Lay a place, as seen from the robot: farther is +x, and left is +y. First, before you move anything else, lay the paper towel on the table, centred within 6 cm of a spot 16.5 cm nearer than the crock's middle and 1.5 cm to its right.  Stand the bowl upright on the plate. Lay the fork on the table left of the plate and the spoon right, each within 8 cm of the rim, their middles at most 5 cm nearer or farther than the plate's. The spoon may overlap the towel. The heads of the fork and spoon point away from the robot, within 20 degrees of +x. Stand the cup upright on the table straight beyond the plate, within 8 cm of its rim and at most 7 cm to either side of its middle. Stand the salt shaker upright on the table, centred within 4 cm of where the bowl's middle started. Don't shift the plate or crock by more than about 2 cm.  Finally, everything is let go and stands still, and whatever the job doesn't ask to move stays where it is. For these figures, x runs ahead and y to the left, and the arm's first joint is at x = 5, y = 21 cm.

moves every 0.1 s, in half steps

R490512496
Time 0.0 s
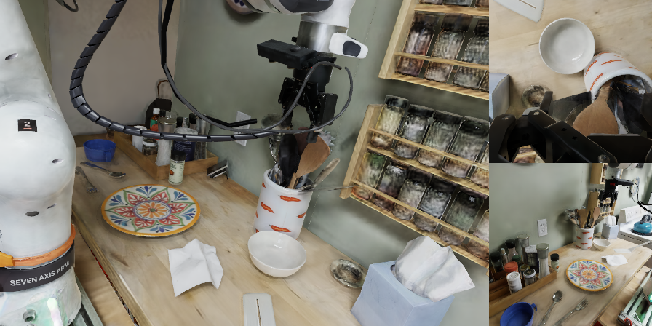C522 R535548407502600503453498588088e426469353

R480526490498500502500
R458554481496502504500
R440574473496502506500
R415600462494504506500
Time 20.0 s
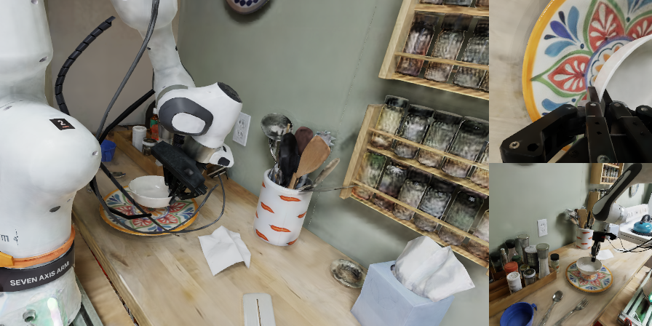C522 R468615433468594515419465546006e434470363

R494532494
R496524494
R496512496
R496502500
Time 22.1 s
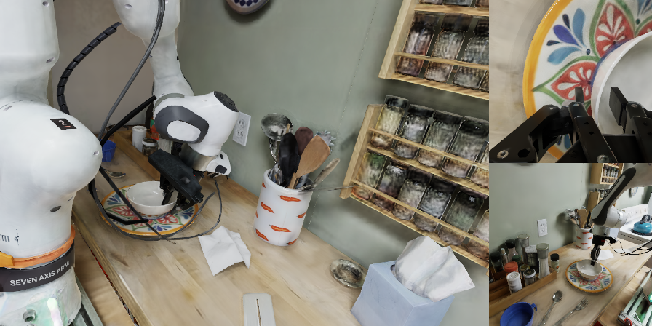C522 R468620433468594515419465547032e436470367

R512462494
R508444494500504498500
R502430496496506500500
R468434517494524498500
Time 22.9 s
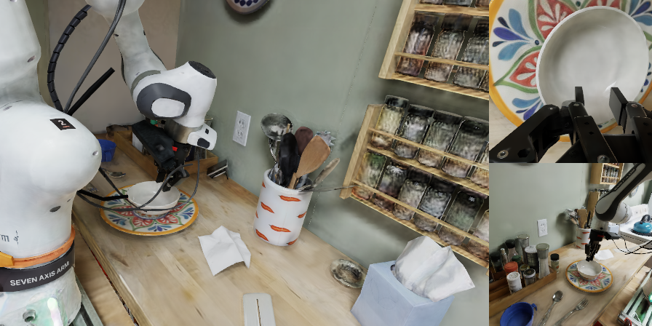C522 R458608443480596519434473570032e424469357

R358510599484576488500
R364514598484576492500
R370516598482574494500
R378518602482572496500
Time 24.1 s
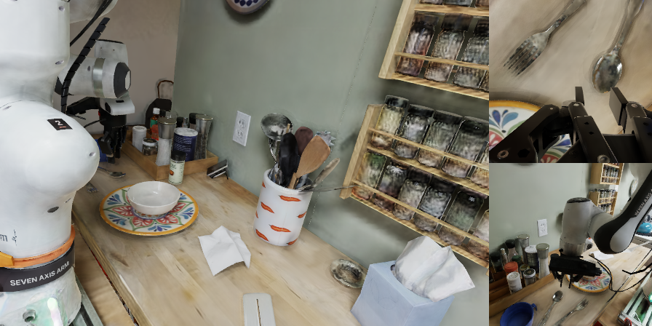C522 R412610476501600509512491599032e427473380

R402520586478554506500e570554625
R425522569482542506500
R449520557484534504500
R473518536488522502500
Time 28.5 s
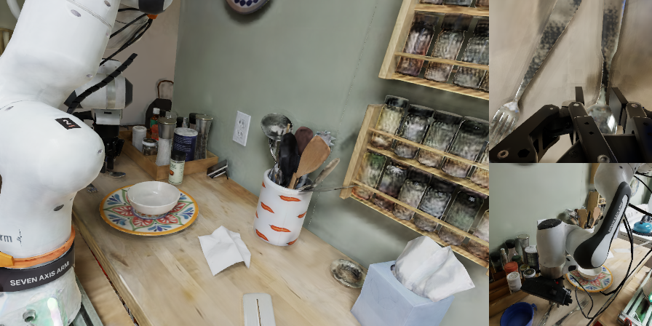C522 R404626485500600498536502593032e439485403

R488520520
R488516520
R490514520
R490516520504500504468
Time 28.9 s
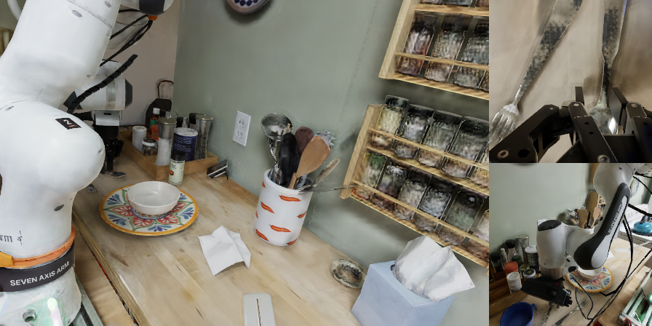C522 R404627485500600498536502593031e439485404

R490516520504500504468
R492516516502502504471
R494512510500502502481
R496508506500500502489
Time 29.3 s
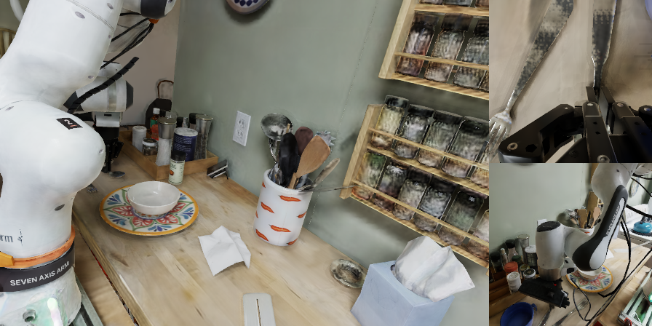C522 R403627487499600500537501593011e439486405

R496508502500500500489
R498508500498500500489
R498508498
R498508498
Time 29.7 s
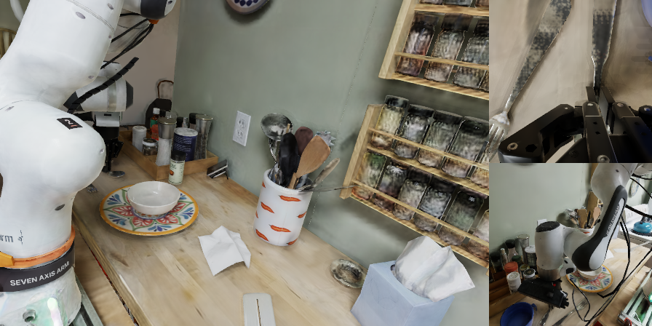C522 R403627488499600500537500593011e439486405

R500508496
R500508496
R500492496
R500474496498498502490
R508446490498494502490
R516418482498492502490
R543402459498482500490
R571396435498474498490
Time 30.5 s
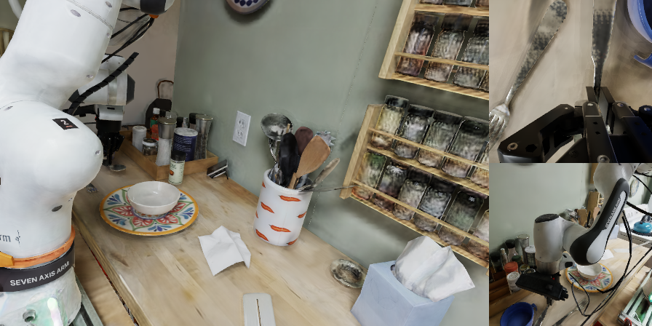C522 R404620489496600501533500594011e439483401

R604404400498462496490
R630416372498454494490
R649430351498450490490
R659440341498446488490
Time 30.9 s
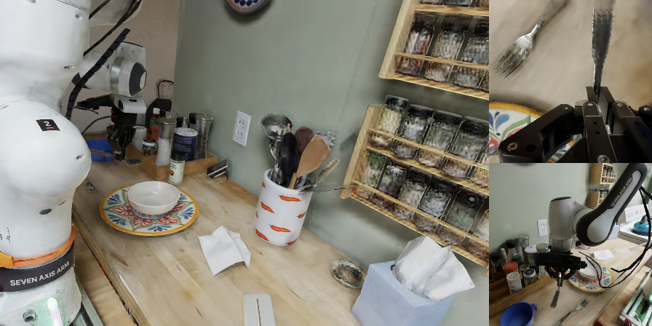C522 R419610478493600500512500599011e433475385

R659452337500446488490
R657458337500444488490
R655468339500444490490
R649476341500444492490
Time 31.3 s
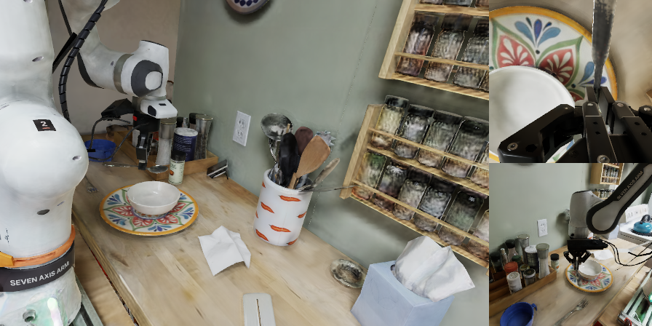C522 R443606459497600500485500599011e422470369

R639488343500444496490
R631498348500444498490
R625508354500444500490
R623518358502444500490
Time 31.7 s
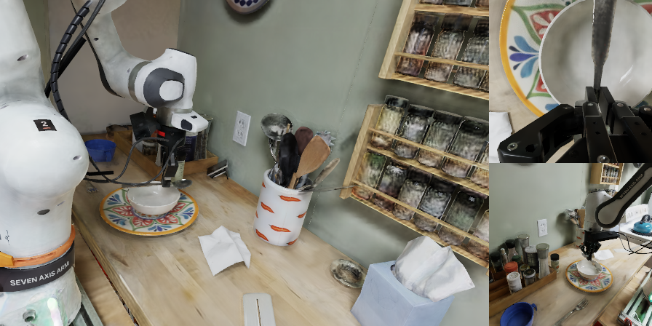C522 R464607439497600498459500591011e420469361

R624528366502444498490
R624536370502446498490
R606544386500452498490
R590552404500458498490
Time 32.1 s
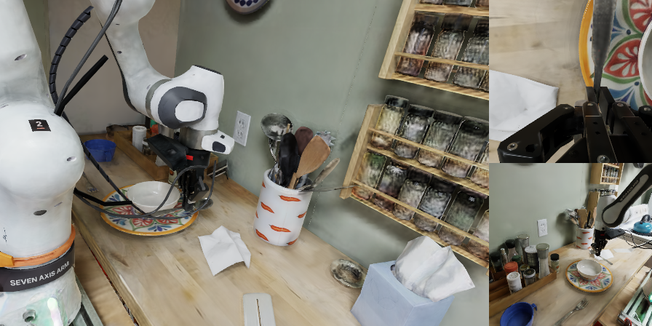C522 R483613422498600499439500579011e425469360

R565562429500466498490
R545572447500474500490
R525566466500482500490
R512558476500488500490
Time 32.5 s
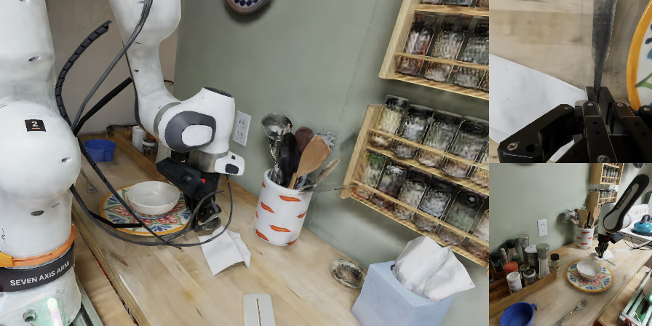C522 R489622416498600499431500572011e434470366

R506544484500492500490
R506530488500494500490
R506516488
R504510486
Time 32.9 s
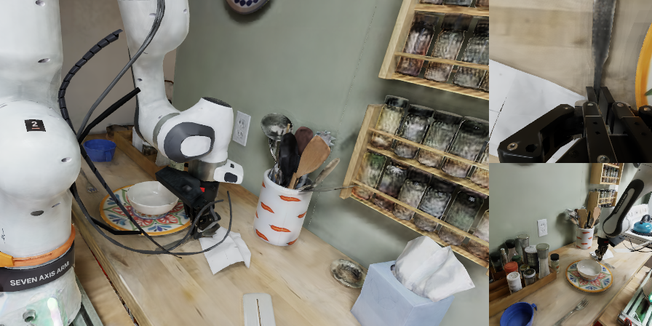C522 R490626416499600499430500571011e439471369

R504510486498496500516
R504510486498496500516
R504510486498496500516
R504506486500498500507
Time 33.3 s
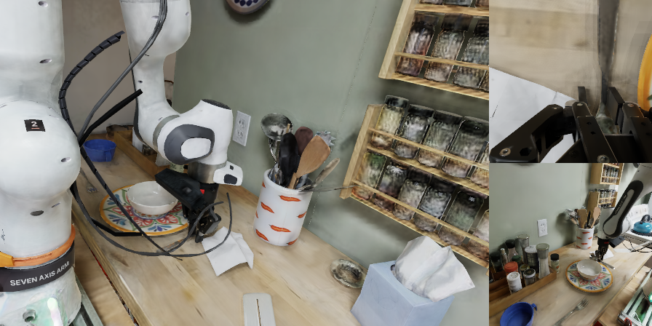C522 R490628415499600498429500571027e440471370

R506502490
R502498494
R500496498
R498494502
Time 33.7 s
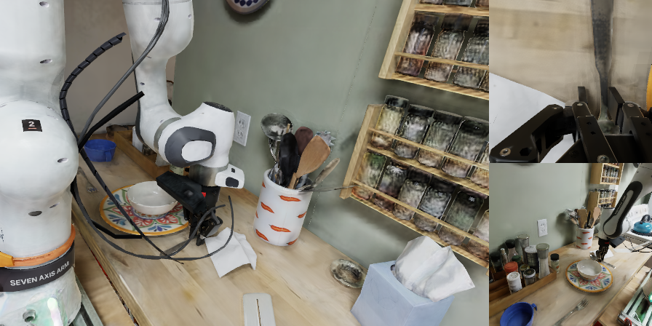C522 R490628414498600498429500570027e441471371

R496494502
R496494502
R498494500
R498494498
R498494498
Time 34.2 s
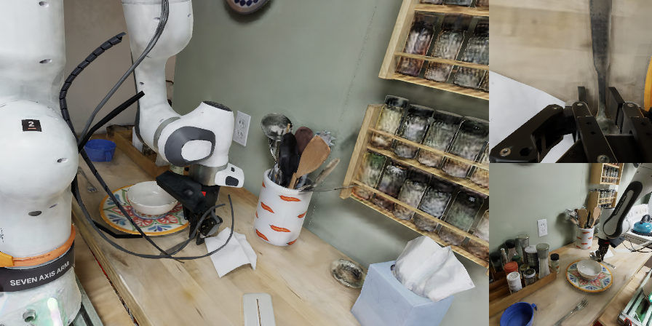C522 R490628415499600499428500570027e441471371

R498496498
R496498496
R496498496
R496500498
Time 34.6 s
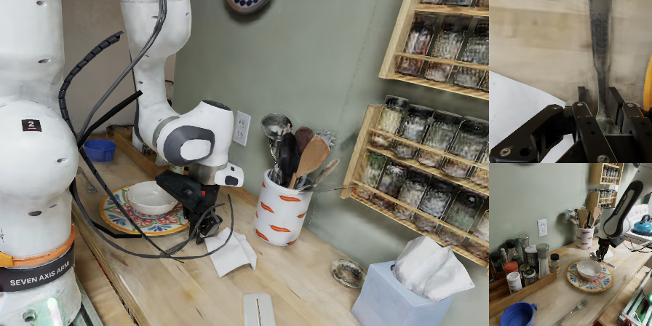C522 R490628414499600499429500570027e440471370

hold
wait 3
R500482502
R500464502
R494432504498502502500
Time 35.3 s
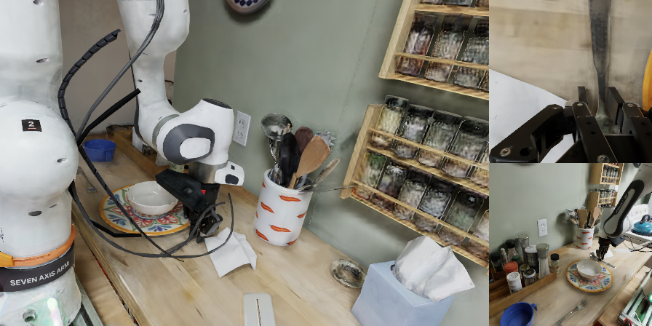C522 R490626414499600499429500570027e438471368

R486402508498504502500
R456394527498514500513
R429394543500526500513
R389420562500540498511
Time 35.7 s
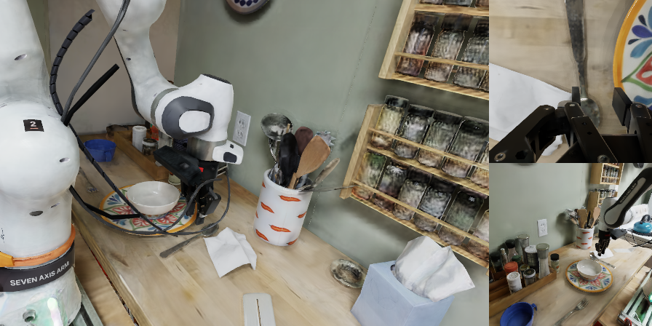C522 R485613418498600499434499575039e425469359

R361446571498550498500
R345472573498558498500
R341486573496560500500
R343494575496562500500
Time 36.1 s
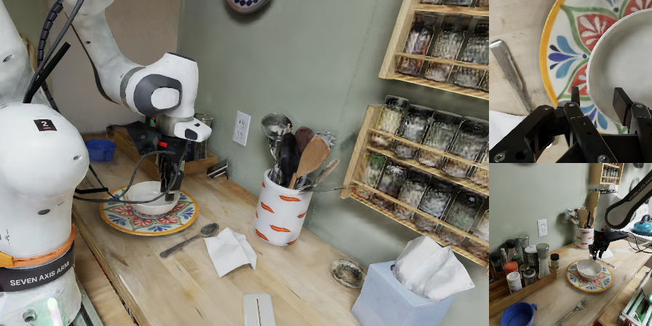C522 R463608430499600500455499589040e413470353

R345498577496564500500
R345500581496564502500
R346500587498564502500
R342504593498564504500e499500548
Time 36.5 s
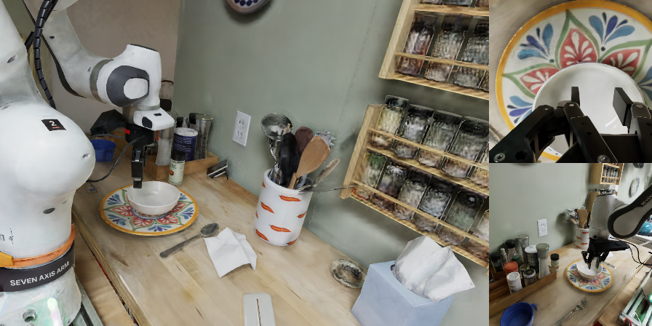C522 R442608441501600501483500598040e409471353

R338508595496564506500e509498566
R336514597496564506500
R338518601496564508500
R348520601496562508500
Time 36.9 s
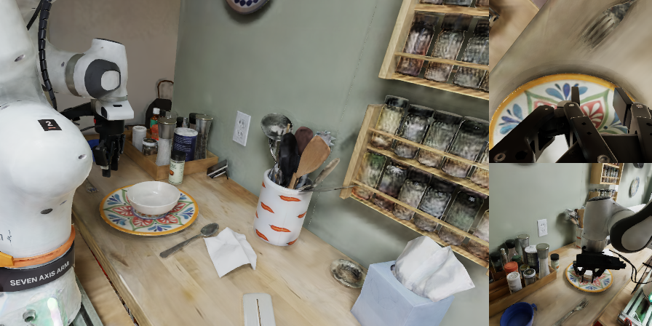C522 R418610451502600500512500599040e408472360

R356520601498558508500
R374518594500552508500
R386516586500546510500
R411510572502536514500
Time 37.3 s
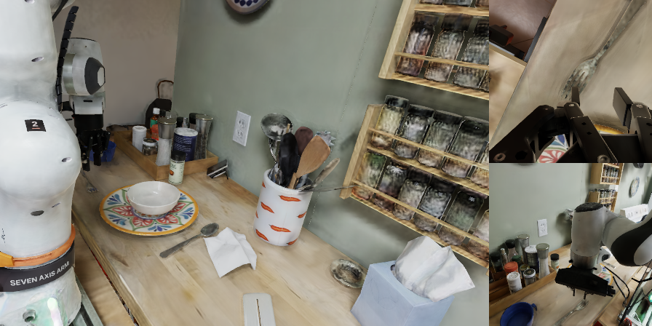C522 R402613461505600499534499594040e417472373

R427506561502528516500
R451502547502518514500
R469498537502512510500
R481496530502508506500
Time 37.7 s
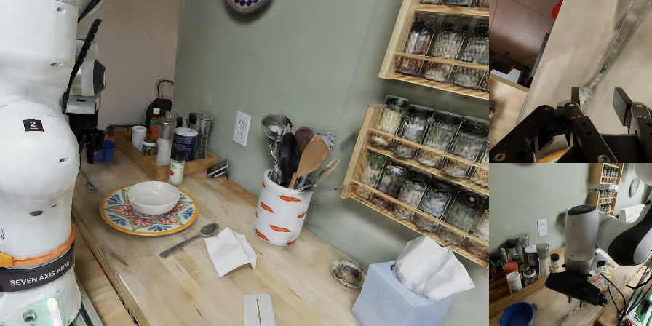C522 R396614464500600498541501591040e427473381

R490494526502506504500
R494494524502506502500
R494494524502506502500
R494496520
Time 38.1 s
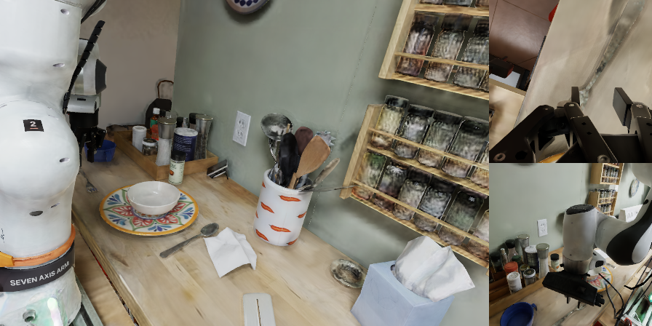C522 R395613466500600500542501591040e428473382

R494498512
R496500504
hold
hold
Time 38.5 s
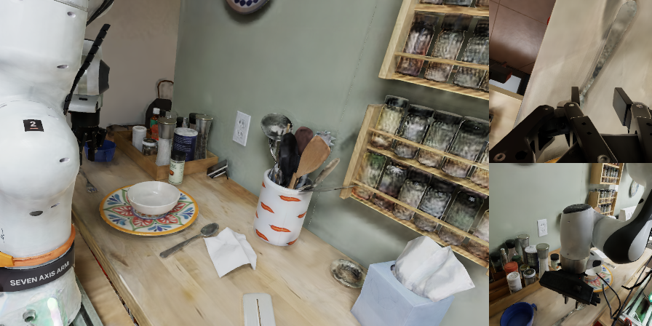C522 R395613468498600499544502590040e431474384

hold
hold
hold
R504498498
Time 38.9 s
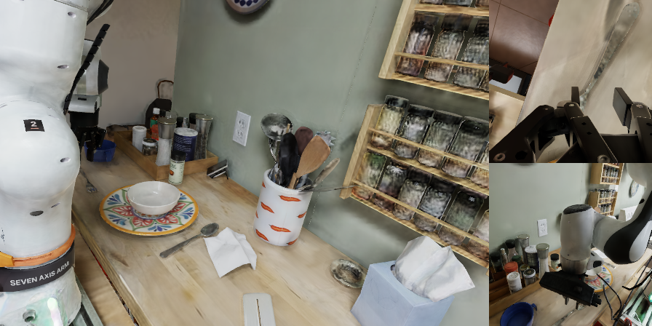C522 R394613467498600499543502590040e431474384

R506498500
R504498500
R504498500
hold
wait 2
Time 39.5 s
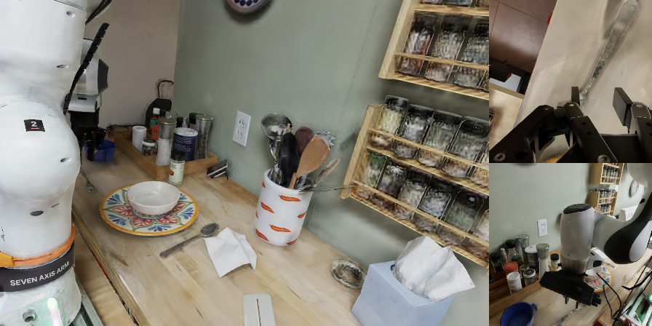C522 R395613468499600499543501590040e430474383

hold
hold
R506518494
R512534490
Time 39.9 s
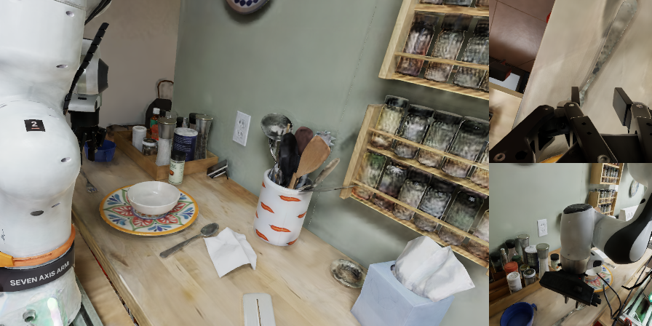C522 R396613468500600500543500590040e430474384

R512558488
R504576486
R492578490500500510500
R482572492500500512500
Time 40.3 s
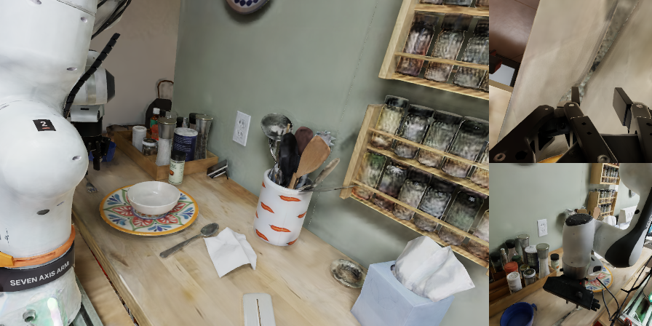C522 R400621466504600499543499590040e434476389

R476560496500500512500
R476546498500500512500
R476532502500500510500e503516530
R476520506502500510500e494510520
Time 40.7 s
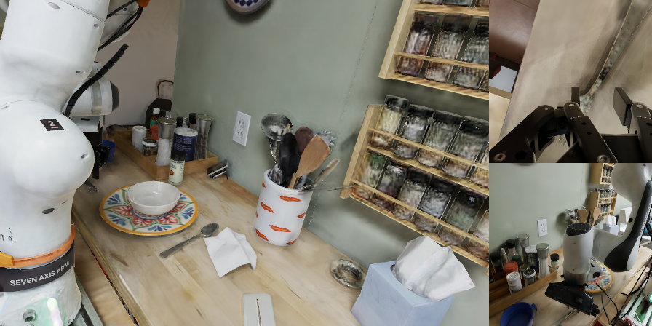C522 R400627465502600498544500590040e437479394

R478512506502500508500
R478508504502500508500
R480506502502500508460
R482506502500500510460
